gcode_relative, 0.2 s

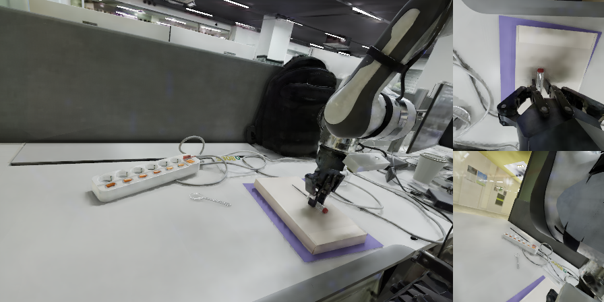R 413 -203 45, -2 0 -100, 0 100 0, 29. Camera 77 324 361, 80 -48 -36, -45 -88 18

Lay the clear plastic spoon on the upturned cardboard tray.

G91 G1 X-0.2 Y0.3 Z0.1 A0.0 B0.0 C0.0 S28.1
